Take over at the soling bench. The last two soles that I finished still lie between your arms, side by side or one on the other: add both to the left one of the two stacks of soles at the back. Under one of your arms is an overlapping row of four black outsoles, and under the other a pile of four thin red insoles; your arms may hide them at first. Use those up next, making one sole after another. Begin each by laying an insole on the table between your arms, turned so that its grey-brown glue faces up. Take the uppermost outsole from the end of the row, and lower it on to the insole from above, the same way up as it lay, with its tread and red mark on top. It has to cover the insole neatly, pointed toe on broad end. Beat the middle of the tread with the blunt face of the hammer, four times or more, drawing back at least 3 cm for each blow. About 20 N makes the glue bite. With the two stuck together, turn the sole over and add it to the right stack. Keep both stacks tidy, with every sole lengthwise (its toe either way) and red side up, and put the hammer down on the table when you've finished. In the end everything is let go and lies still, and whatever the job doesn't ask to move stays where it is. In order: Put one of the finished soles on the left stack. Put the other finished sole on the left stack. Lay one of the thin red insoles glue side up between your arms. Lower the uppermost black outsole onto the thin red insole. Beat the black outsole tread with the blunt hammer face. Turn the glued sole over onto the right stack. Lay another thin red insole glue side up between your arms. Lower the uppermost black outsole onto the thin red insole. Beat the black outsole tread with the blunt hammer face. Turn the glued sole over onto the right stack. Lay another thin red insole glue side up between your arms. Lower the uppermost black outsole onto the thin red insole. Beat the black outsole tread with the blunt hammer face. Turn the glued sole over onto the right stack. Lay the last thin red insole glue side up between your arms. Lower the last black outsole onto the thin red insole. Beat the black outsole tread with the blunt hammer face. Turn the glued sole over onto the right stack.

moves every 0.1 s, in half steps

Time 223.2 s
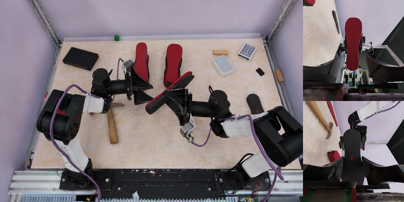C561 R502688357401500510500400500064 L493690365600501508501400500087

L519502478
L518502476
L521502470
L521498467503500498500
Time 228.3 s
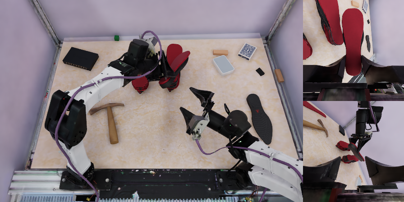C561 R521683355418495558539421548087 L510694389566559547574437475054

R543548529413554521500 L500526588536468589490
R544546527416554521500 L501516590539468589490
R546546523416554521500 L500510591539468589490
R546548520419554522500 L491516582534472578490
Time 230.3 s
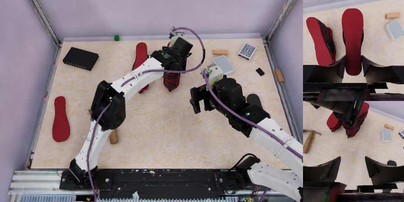C561 R538691363464552577591501542087 L515706409510568573599502484054

L501490502
L501490502
L501490502
L501490502
L501490502
L501490502
L501490502
L501490502
L501492502
L500494500
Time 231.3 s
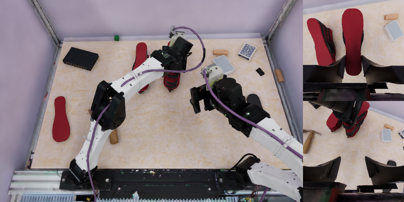C561 R538691363464552577591501542087 L515705409511567573599501484054

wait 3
L498510501
L498520504
L499526506
L497534507
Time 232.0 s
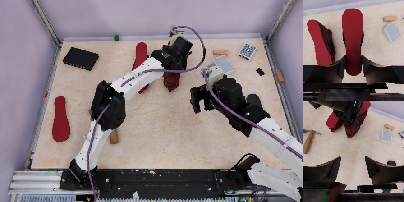C561 R538691363464552577591501542087 L516704410512566574599500485054

L495542503
L492550503495500503490
L493554500493502504490
L493552500493502504490
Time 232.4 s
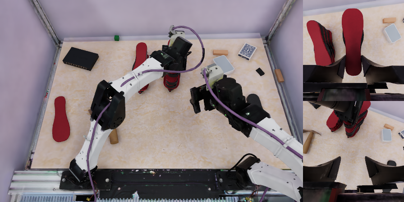C561 R538691363464552577591501542087 L515705411512565575599499485054

L493552497493502504490
L495552496493502504490
L496550493492502505490
L496546493492502505490
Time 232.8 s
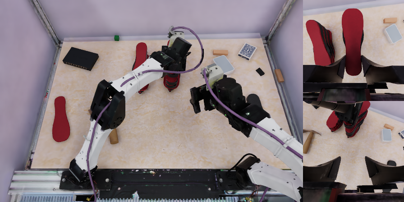C561 R538691363464552577591501542087 L515706411512565575599499486054

L496544493492504505490
L496544493492504505490
L496544493492502505490
L496542493494502506490
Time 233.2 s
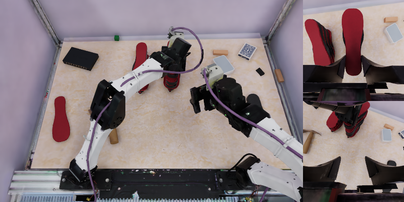C561 R538691363464552577591501542087 L515707411512566574599499485054

L498536494494502506490
L499530496496502505490
L502518499
L502516499
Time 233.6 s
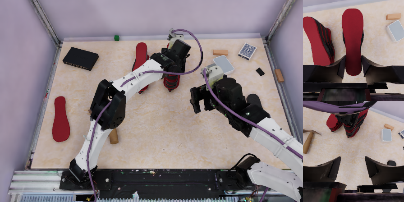C561 R538691363464552577591501542087 L514709411512567574599500484054

L502516499
L500514500
L500512500
L499510498
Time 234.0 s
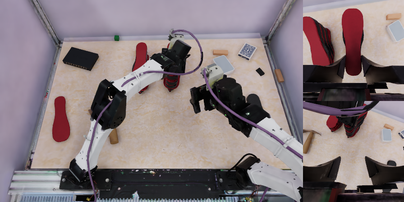C561 R538691363464552577591501542087 L515710411512566574599500484054

L498508497
L498508497
L498506497
L498506497
L498506497
L498504497
L498504497
L498504497
L498502497
L498502497
L498502497
L498502497498500501530
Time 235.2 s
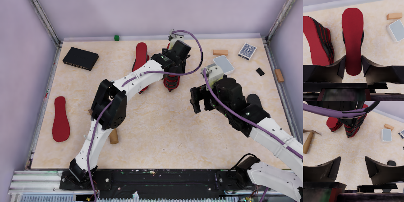C561 R538691363464552577591501542087 L515711411512567574599500484054

L498502497498500501530
L499500498498500501526
hold
L503496501
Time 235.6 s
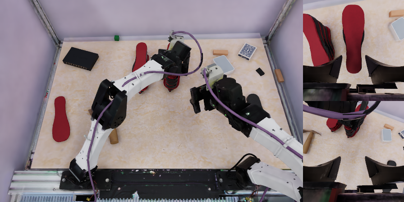C561 R538691363464552577591501542087 L514712410510568572599502484082

L504492502
L505490504
L504478502
L503468501
L505436497
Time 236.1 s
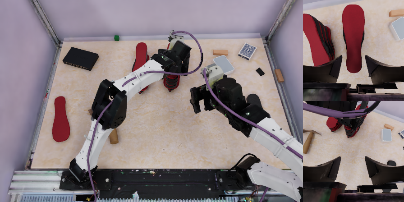C561 R538691363464552577591501542087 L514711410510568572599502484082

L505408492
L493394485
L477402479
L431444464497496502500
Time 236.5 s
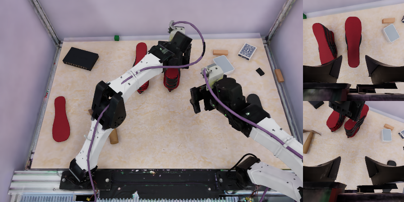C561 R538691363464552577591501542087 L514700410511568573599501484082

L398458454497494502500
L361464447501490497500
L345460460510488489500
L342472469513488487500
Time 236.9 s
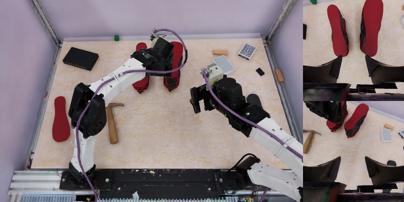C561 R538691363464552577591501542087 L491701400503573568599505490082

L350488471514490489500
L357498471514494489500
L361506469512496490500
L357506467512496490500
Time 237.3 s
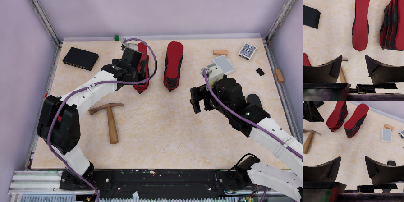C561 R538691363464552577591501542087 L464706392499573569600504497082

L356502470513496491500
L357506467512498492500
L358510466511498495500
L359516463511500495500
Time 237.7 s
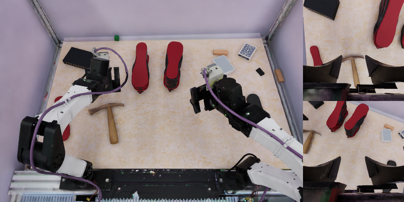C561 R538691363464552577591501542087 L438709385494572569600503506082

L361520462509502496500
L361522462509504496500
L362520464511506498500
L363522465509506499500
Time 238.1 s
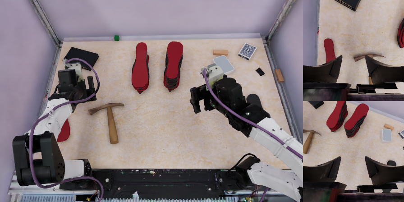C561 R538691363464552577591501542087 L415714378489572568599502514082

L364524464509508499500
L368524466510510501500
L371530467510512501500
L409548478507514500500
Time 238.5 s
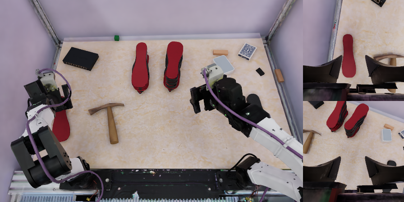C561 R538691363464552577591501542087 L386719370484572567598502521082

L445558488506516498500
L488552503509520499500
L504538509510518501500
L506518513513512501500
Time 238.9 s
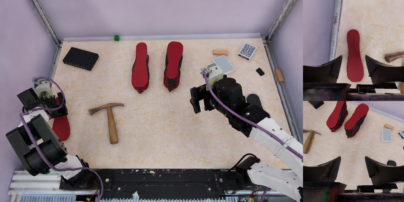C561 R538691363464552577591501542087 L381728368488573567599501517082

L505504511513508501500
L505498511510506501500
L506498506509506499500
L508500502506506498500
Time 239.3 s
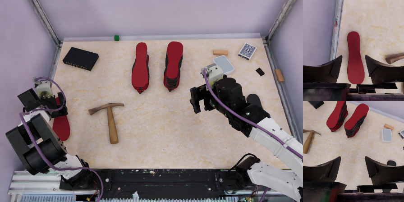C561 R538691363464552577591501542087 L381728369487571569599502516082

L508502502505506497500
L508502502505506497500
L506500501
hold
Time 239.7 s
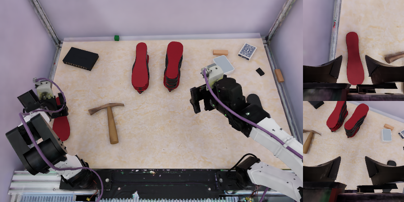C561 R538691363464552577591501542087 L382728369490570571599501514082

hold
hold
hold
hold
L499510498498494501500
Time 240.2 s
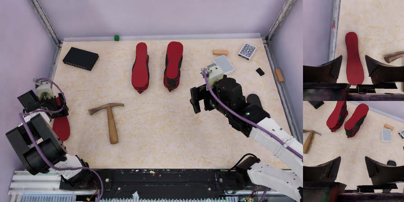C561 R538691363464552577591501542087 L382728369491570571599500513082

L498520497498492501500
L498520497498492501500
L498522497498490501500
L494520499498488501500
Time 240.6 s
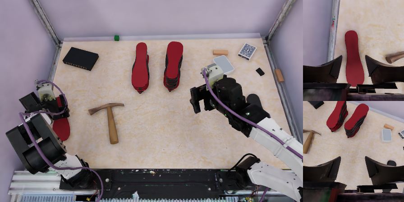C561 R538691363464552577591501542087 L382731369490569571599500514082

L494522499498486501500
L494524499497486499500
L494522499498486501500
L494520499498486501500
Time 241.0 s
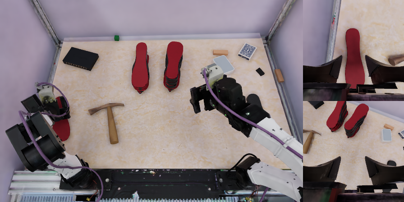C561 R538691363464552577591501542087 L382734368487570571598500518082

L496516501498488501500
L497512502498490501500
L498508504498492501500
L499506503498494501500
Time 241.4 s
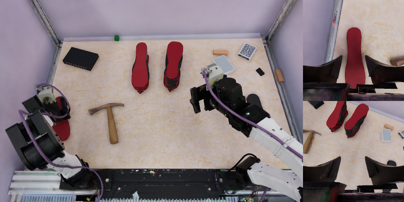C561 R538691363464552577591501542087 L381735368485569571598501520082

L501506502497494499500
L503508501497494499500
L503508501
L500504500
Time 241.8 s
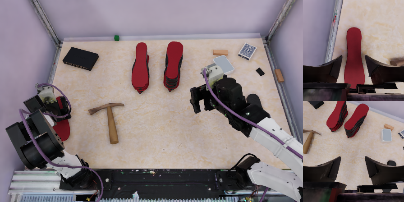C561 R538691363464552577591501542087 L381736368484570570598501522082

hold
hold
hold
hold
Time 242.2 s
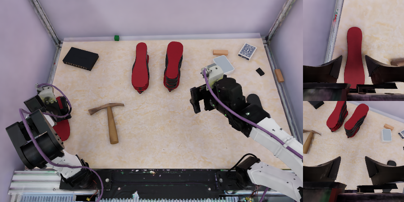C561 R538691363464552577591501542087 L381736368483570569597501523082

hold
L500498500500502500460
L500498500500502500460
L500498500500502500460
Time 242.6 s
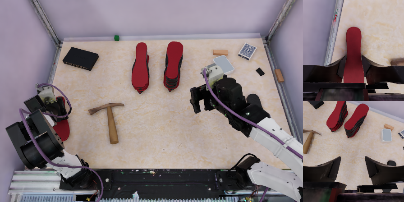C561 R538691363464552577591501542087 L381736368483570569597501523056

L500498500500502500476
L500498500500502500476
L501498502500502500476
L501488502
L501476502
L501442502
